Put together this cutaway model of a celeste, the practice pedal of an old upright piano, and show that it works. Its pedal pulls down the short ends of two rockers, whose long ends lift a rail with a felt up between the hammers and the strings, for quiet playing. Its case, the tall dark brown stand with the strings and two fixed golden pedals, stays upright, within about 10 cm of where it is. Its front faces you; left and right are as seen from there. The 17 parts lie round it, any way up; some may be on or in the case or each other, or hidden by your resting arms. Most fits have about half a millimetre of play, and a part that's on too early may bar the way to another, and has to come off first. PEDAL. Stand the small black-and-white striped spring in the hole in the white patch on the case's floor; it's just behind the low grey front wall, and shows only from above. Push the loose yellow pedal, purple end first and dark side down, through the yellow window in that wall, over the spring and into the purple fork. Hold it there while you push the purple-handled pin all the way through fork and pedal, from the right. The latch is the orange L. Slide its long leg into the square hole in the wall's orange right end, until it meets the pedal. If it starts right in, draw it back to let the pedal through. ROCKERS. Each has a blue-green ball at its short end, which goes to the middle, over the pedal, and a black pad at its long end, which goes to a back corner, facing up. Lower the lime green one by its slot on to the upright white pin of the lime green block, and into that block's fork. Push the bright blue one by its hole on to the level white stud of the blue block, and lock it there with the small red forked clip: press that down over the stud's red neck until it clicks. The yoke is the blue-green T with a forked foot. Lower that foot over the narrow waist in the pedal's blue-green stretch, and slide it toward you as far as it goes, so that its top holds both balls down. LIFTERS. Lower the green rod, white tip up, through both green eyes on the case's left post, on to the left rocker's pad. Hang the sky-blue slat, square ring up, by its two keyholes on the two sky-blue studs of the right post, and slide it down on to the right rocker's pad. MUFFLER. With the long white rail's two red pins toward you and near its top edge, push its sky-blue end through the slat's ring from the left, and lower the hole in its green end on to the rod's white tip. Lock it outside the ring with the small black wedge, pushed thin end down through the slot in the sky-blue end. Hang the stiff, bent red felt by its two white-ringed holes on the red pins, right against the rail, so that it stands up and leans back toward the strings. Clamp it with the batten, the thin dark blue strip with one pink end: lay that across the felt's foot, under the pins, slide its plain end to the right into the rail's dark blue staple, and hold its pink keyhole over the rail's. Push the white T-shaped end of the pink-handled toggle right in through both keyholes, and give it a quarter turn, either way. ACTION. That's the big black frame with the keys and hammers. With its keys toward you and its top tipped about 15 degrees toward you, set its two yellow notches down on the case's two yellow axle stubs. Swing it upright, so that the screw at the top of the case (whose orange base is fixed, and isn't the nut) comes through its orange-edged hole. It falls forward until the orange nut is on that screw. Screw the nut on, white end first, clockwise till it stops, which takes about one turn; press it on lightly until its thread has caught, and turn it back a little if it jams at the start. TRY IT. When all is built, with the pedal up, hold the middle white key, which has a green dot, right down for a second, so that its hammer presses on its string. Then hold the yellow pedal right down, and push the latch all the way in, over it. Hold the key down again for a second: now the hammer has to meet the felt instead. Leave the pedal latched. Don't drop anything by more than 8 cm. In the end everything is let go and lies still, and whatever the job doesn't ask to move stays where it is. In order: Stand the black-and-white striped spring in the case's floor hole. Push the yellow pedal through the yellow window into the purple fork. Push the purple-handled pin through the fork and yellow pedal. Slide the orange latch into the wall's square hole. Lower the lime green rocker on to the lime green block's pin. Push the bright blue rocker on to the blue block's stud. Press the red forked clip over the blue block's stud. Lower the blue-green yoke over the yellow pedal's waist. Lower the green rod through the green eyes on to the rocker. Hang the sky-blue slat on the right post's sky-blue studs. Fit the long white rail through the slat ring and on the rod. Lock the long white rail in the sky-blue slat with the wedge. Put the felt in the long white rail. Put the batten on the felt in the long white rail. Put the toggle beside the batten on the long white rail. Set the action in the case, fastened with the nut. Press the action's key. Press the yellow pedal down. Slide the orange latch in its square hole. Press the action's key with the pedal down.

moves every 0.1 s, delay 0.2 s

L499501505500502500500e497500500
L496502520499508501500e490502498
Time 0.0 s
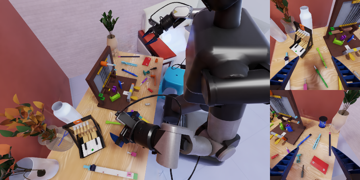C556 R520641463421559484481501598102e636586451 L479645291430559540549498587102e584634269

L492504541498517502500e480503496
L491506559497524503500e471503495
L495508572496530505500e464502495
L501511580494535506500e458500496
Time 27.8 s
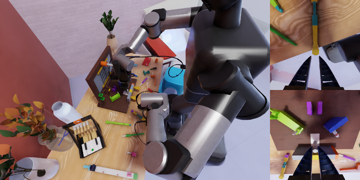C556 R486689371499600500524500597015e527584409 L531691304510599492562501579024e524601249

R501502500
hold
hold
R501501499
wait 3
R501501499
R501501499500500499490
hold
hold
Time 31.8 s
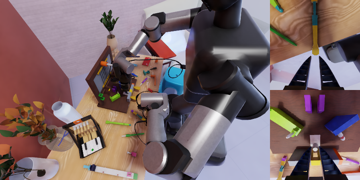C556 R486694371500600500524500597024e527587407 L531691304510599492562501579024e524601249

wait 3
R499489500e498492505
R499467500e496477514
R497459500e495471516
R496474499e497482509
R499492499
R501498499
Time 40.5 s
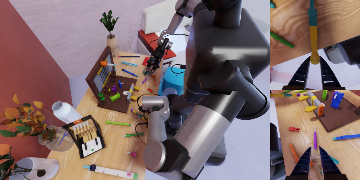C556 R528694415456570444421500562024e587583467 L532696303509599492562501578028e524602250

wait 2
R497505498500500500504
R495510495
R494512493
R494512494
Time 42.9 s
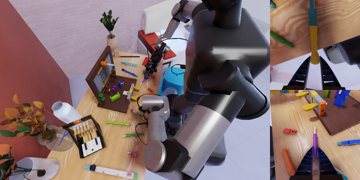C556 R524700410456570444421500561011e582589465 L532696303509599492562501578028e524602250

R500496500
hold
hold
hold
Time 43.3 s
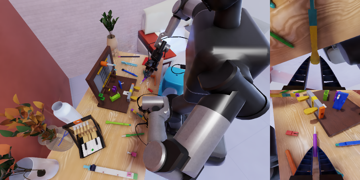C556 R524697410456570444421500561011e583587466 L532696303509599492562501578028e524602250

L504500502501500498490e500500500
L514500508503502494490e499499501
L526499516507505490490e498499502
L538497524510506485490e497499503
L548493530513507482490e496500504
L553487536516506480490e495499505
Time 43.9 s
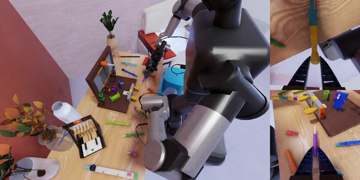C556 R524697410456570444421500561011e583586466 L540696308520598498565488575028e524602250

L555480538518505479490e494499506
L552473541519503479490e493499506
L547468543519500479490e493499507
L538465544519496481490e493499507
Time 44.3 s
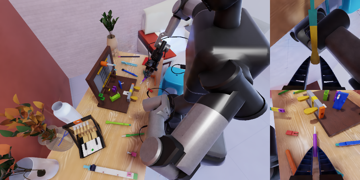C556 R524697410456570444421500561011e583586466 L562688323548586519561452563028e522601252

L528465542518493484490e493498507
L518468540516492487490e494498507
L509472537513491489490e494499507
L501478533510490491490e494499507
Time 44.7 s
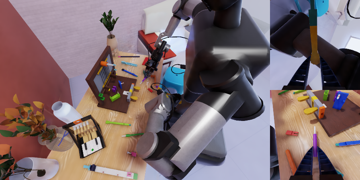C556 R524697410456570444421500561011e583586466 L577674341566562543541423548028e519600254

L497484527508490494490e495498505
L494490521505491497490e496498504
L495494515503493498490e497499503
L498496509502496499490e498500502
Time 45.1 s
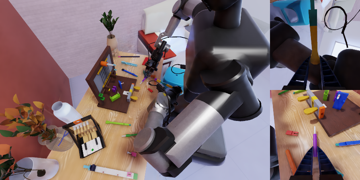C556 R524697410456570444421500561011e583586466 L577665354564547561525412541028e517600257

L501498503e499500501
L502499501
hold
hold
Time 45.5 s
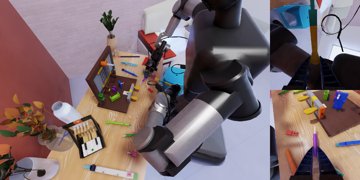C556 R524697410456570444421500561011e583586466 L575663357561545565522411541028e517599257

hold
L501499501e501502500
L499497504502499499490e500501500
L497493509503498499490e499500502
L493492513503496499490e497499504
L490488517504495499490e496498505
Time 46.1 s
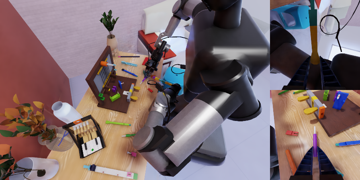C556 R524697410456570444421500561011e583586466 L575662359561543567521410539028e516599257

L489487519504494499490e495497506
L486486522504493499490e494497508
L484487523504492499490e493496509
L481488523503491501490e492495510
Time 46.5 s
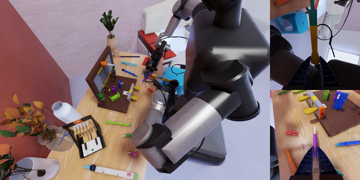C556 R524697410456570444421500561011e583586466 L571657366556538574516408536028e515598260

L478492522501490501490e492494510
L477494522500490502490e492494511
L475499519498490502490e491493512
L475502516497491503490e491493512
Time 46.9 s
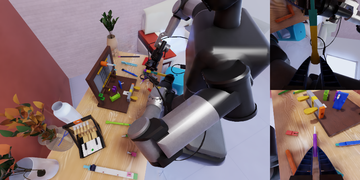C556 R524697410456570444421500561011e583586466 L562653376544536582512407534028e512596263

L474507513494491505490e491492513
L475512509492491505490e491491513
L478516503489492505490e492492513
L480520498488494506490e493491513
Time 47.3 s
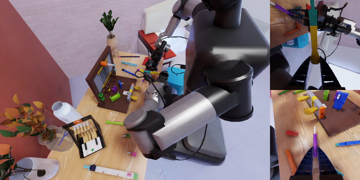C556 R524697410456570444421500561011e583586466 L551655382530544585512410542028e508593269

L484522493487496505490e493491513
L486524488485498506490e493490513
L488524483483499506490e493490513
L492522479483500505490e494490513
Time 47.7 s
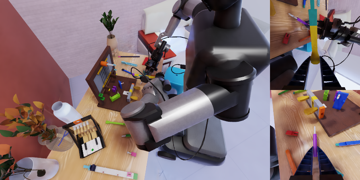C556 R524697410456570444421500561011e583586466 L543664380518561577515421559028e505590274

L496521476483502504490e495490512
L498520473483504504490e495490512
L500517472484504503490e496491511
L501514471485504503490e497491509
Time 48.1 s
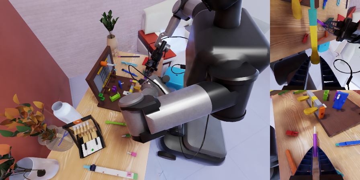C556 R524697410456570444421500561011e583586466 L540673372514578561520437575028e503586278

L503511472486505502490e497492509
L503508474487505501490e498493508
L503505478489504501490e498494506
L503503482492504500490e499495505
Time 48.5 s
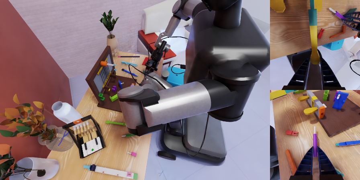C556 R524697410456570444421500561011e583586466 L540680358514591538528459587028e501582283

L503502487495503500490e499496503
L500501492497501500490e499498502
L501500497e500499501
L500500500
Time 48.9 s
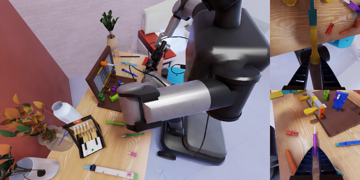C556 R524697410456570444421500561011e583586466 L541681351515595528532469589028e501581284

hold
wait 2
L509501509500496495490e501510503
L526499525499487486490e505528506
L532497530499485483490e507534506
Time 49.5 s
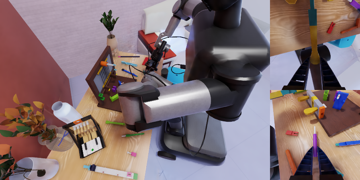C556 R524697410456570444421500561011e583586466 L542681350516595527533469590028e501580285

L518497518500492490490e504520503
L504500505500497497490
hold
hold
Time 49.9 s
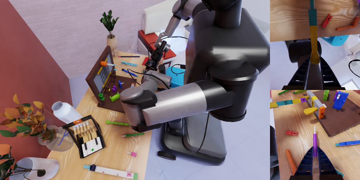C556 R524697410456570444421500561011e583586466 L551681359528592529513467593028e502590286

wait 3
L497505499497501502490e500502506
L493516497491503505490e501507522
L491525495484505508490e503511539
L489525494481507511490e506512549
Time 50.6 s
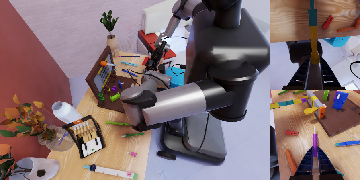C556 R524697410456570444421500561012e583586466 L550683358526593525514471595028e503591289

L491519495482507510490e509511546
L495511497488505507490e508507531
L498504500495502503490e504503513
hold
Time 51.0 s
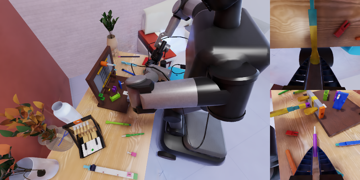C556 R524697410456570444421500561012e583586466 L546692355514599499524497597028e505595305

hold
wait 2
R492494498499498502490e496498500
R476480491496492505490e486496498
R464467484493485508490e475493496
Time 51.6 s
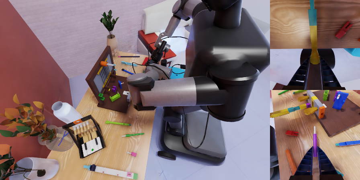C556 R524696409456570443421500561012e582586466 L545692355512599497525500597028e506596307

R465462483494480508490e469490494
R477469489497480504490e471489494
R487480496500486501490e480491495
R494492500501494501490e491496498
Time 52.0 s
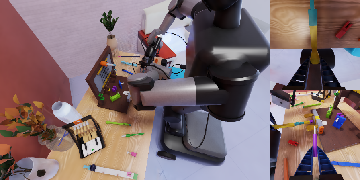C556 R513684403465561429409498542012e574583464 L545692355512599496525500597028e506596308

hold
hold
hold
hold
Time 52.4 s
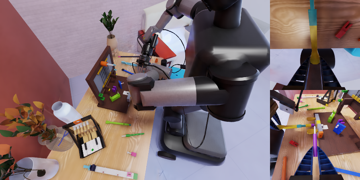C556 R511680403471561426406497534012e569581463 L545692355512599496525500597028e506596308

R496499497500496499490e492502496
R489497495501489497490e477503489
R485495497502488497490e473502487
R488496500502494500490e485500493
R496500501
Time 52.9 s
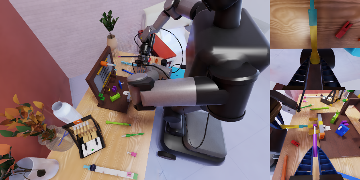C556 R509680401480562424403500525012e565582461 L545692355512599496525500597028e506596308

hold
hold
hold
L498499500
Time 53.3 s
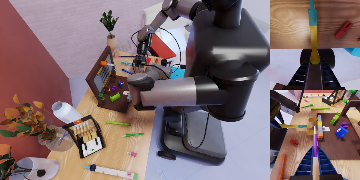C556 R507679401483563424402500522012e562582460 L545692355512599496525500597028e506596308

L497499501
L495499501
L495499500
L494498500501499501490
L495499500
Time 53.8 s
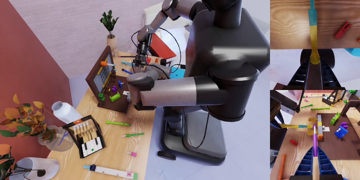C556 R507679401482563424402499522012e562582460 L545692356513599496526500597027e506596308

hold
hold
hold
hold
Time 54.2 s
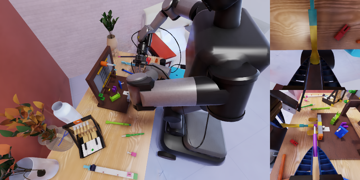C556 R507679401483563424402499522012e562582460 L543691356512599497525500597027e505595307

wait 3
L499500500
L497500501
L496500501
L496500501
L497500501
L497500501
L497500501
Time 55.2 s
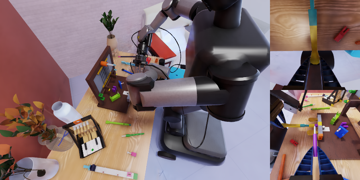C556 R507679401483563424402499522012e562582460 L542691356512599497525500597027e505595307

L497500500
L497500500
L497500501
L497501501
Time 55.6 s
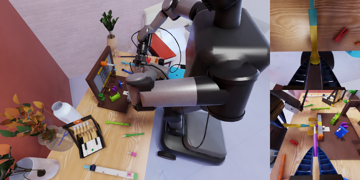C556 R507679401483563424402499522012e562582460 L541691356512599498525499597027e505595306

L498501500
hold
hold
hold
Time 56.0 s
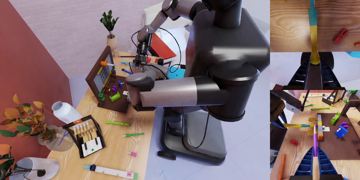C556 R507679401483563424402499522012e562582460 L541692357512599498525499597027e505594306

L497500500
L494499501
L494499502
L494499502
L494499501
L494499502
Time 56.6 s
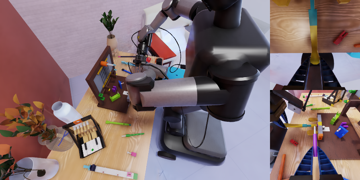C556 R507679401483563424402499522012e562582460 L539691357512599497525500597027e505594306

L496500502
L496500501
L496499501
L495499502
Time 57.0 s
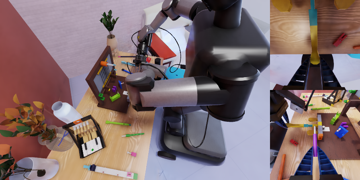C556 R507679401483563424402499522012e562582460 L537691357512599497525500597027e505594306

L495500502
L495500502
L495499502
L495499502
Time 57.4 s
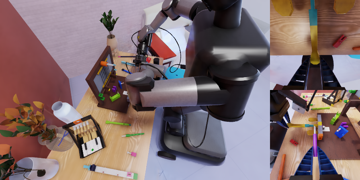C556 R507679401483563424402499522012e562582460 L536691358512599497525500597027e505594306

L495500502
L495500502
L496499501
L498499501
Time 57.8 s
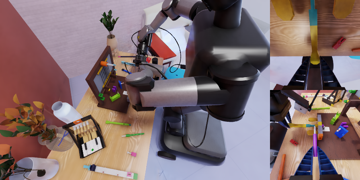C556 R507679401483563424402499522012e562582460 L534691358512599497525500597027e505593306

hold
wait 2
L496500501
L493500502
L492500502
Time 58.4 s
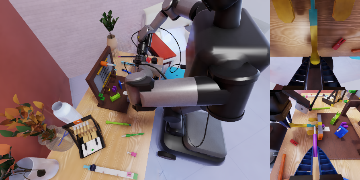C556 R507679401483563424402499522012e562582460 L533691358512599497525500597027e505593306

L493500502
L494500502
L494500502
L496500501
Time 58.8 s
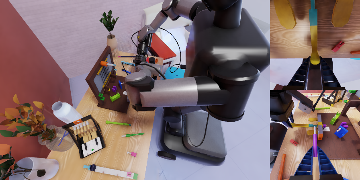C556 R507679401483563424402499522012e562582460 L530691359512599497525500597027e505593306

L496500501
L496500501
L495499502
L495499502
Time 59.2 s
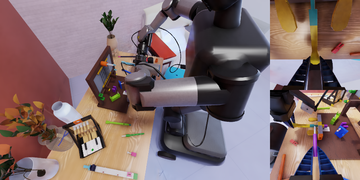C556 R507679401483563424402499522012e562582460 L529692359512599497525500597027e504593306

L495500501
L495500501500500501490
L495500501
L495500502
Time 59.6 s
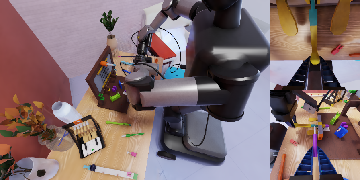C556 R507679401483563424402499522012e562582460 L527691360512599497525500597027e504593306

L495500502
L497500501
hold
hold
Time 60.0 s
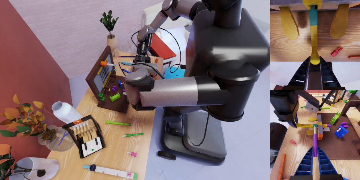C556 R507679401483563424402499522012e562582460 L525692360511599497525500597027e504592306

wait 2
L499500501
L497500502
L497500501
L498500501
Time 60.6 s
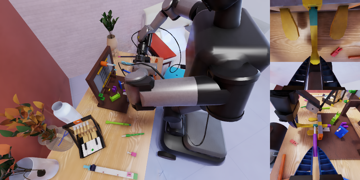C556 R507679401483563424402499522012e562582460 L524692361511599497525500597027e504592306

L498500500
L498500501
L498500501
L498500501
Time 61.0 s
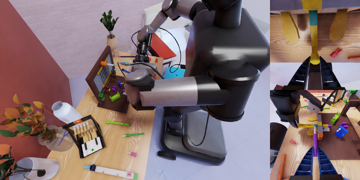C556 R507679401483563424402499522012e562582460 L523692361511599497525500597027e504592306

hold
hold
hold
hold
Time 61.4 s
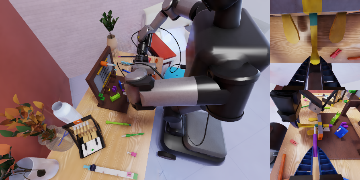C556 R507679401483563424402499522012e562582460 L523692361511599497525500597027e504592306

R495499501500500502490e500502499
R482497503500499509490e500506499
R465494508501498517490e501512498
R453491514502498523490e503517497
R447489521504500527490e505519497
R448488529506502527490e507520497
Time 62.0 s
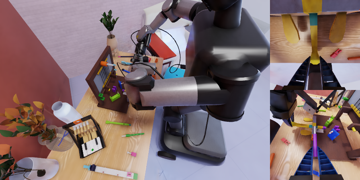C556 R500678403476561424403487520012e562584459 L523692361511599497525500597027e504592307

R454489536507504525490e508520497
R462490538507505522490e508518497
R474494534506505516490e507514497
R485497522503504509490e504509498
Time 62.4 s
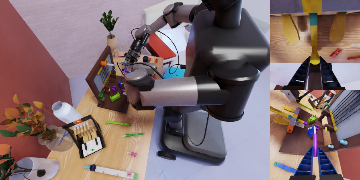C556 R478673416451553431418445516012e565593458 L523692361511599497525500597027e504592307

R494499509501502504490e502504499
R498499501
hold
hold
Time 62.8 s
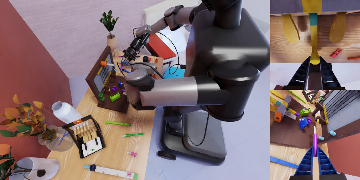C556 R472672423442550435426435516011e566596457 L523692361511599497525500597027e504592307

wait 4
R497505495e498504497
R490519483501501503490e493516487
R484535467502502505490e489529476
R485545456502503504490e488535468
R489542457502503502490e490532468
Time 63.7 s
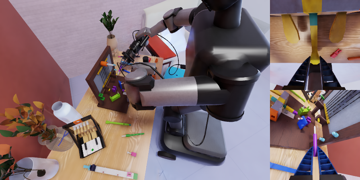C556 R469677419440548437428432516011e565600454 L523692361511599497525500597027e504592307

R495529470e494521477
R498512487e497508490
R499503499
hold
